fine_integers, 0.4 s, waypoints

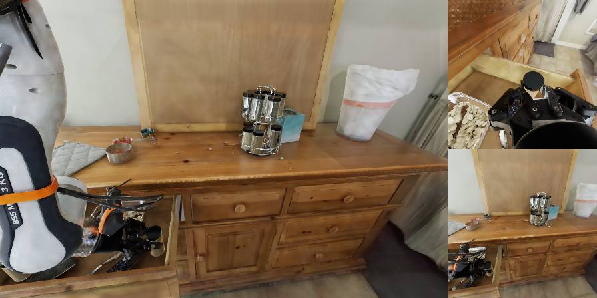R 438 -114 -153, 44 -68 -59, -83 -56 2, 43. Camera 98 -328 369, 88 5 -48, 8 -100 5
43759,-11413,-15330,21821,-11503,10866,4307

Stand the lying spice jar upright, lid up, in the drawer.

44930,-11098,-18678,22002,-11395,11219,245
